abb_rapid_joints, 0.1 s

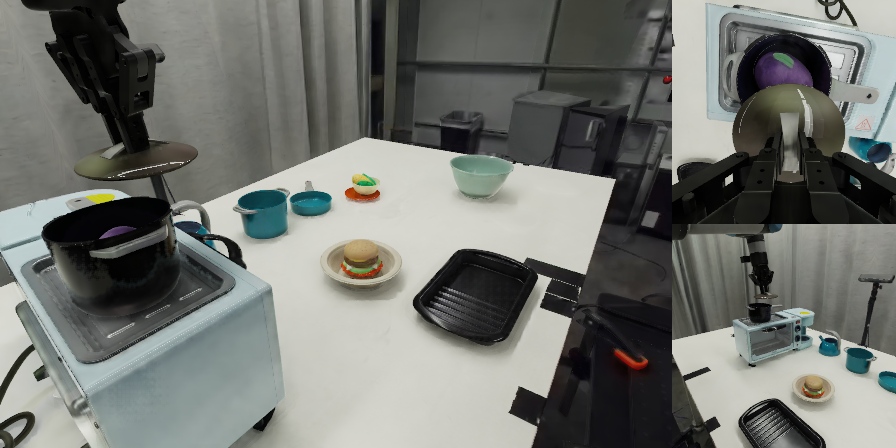R joints -164 -59 50 -83 -98 285, 662 292 354, 7 -12 -99, 100 1 7, 14. Camera 286 491 442, 49 -74 -46, -84 -55 -3
MoveAbsJ [-164.1,-58.9,50.4,-83.5,-98.0,285.5], vmax, fine, tool0;
g_MoveTo 13.6;

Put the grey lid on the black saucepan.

MoveAbsJ [-161.7,-57.0,49.2,-83.9,-98.0,287.9], vmax, fine, tool0;
g_MoveTo 0.0;
